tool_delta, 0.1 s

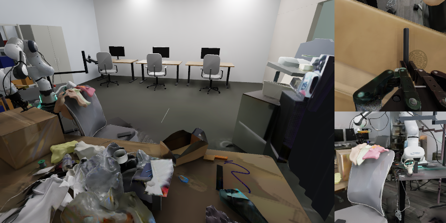R -1152 547 1286, 6 94 34, 99 0 -16, 10. Camera 867, 0 41 91, 100 0 0

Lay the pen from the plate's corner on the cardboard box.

R498499503500500500491
